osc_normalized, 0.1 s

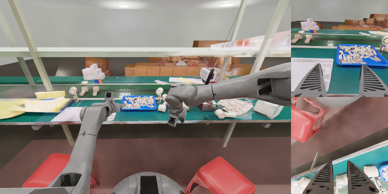R 393 -210 93, 50 -29 -82, 50 86 0, 46. L 513 221 145, 90 -2 -44, -2 -100 2, 119. Base. Camera -241 26 605, 89 -2 -46, -2 -100 0

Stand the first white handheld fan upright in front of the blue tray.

[0.000, 0.000, 0.000, 0.000, 0.000, 0.000, 0.21, 0.000, 0.000, 0.000, 0.000, 0.000, 0.000, -0.98, 0.031, 0.002, 0.002]
